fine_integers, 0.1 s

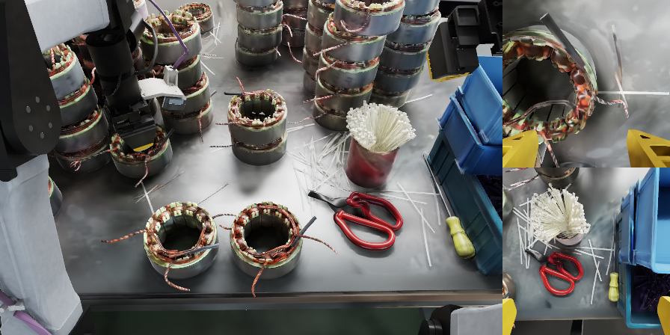R 266 -277 306, 46 0 -89, -1 -100 0, 93. L 388 216 109, -1 1 -100, -88 -47 0, 57. Camera -93 -2 539, 67 1 -74, -1 -100 -2
26622,-27655,30627,30495,-158,7499,9300,38824,21608,10853,-26893,16092,230,5734

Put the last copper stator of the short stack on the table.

26617,-27648,30633,30498,-151,7500,9300,39170,21647,10415,-27074,16002,280,5788
